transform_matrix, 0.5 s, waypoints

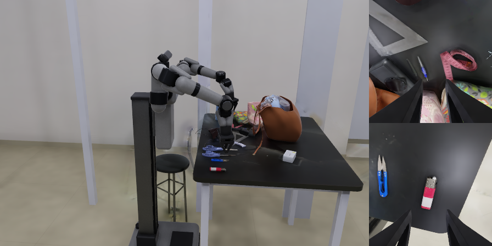R 376 -325 125, 4 12 -99, 18 -98 -11, 40. L 429 234 139, 14 10 -99, -57 82 0, 26. Base. Camera 302 -1802 796, -8 94 -34, 100 9 0
right matrix: 0.983 0.178 0.038 0.376 0.172 -0.978 0.118 -0.325 0.058 -0.109 -0.992 0.125; gripper: 0.040
left matrix: -0.810 -0.570 0.138 0.429 -0.562 0.821 0.097 0.234 -0.169 0.001 -0.986 0.139; gripper: 0.026
base: 0.000 0.000 0.000

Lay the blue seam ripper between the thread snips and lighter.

right matrix: 0.967 0.256 0.011 0.395 0.255 -0.967 0.015 -0.397 0.015 -0.012 -1.000 0.176; gripper: 0.050
left matrix: -0.810 -0.570 0.138 0.429 -0.562 0.822 0.097 0.234 -0.168 0.001 -0.986 0.139
